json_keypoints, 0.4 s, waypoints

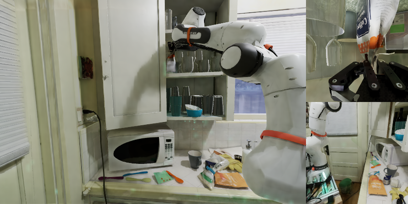R 751 -235 832, 91 -24 -34, 25 97 0, 13. Camera -74 448 563, 85 -52 -9, -53 -85 -2
{"arm": {"points": [642.2, -206.2, 873.6, 747.0, -250.9, 832.3, 755.4, -218.6, 832.2]}}

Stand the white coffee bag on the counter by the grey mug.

{"arm": {"points": [495.2, -147.0, 882.7, 600.8, -188.4, 842.2, 606.4, -169.2, 842.1]}}
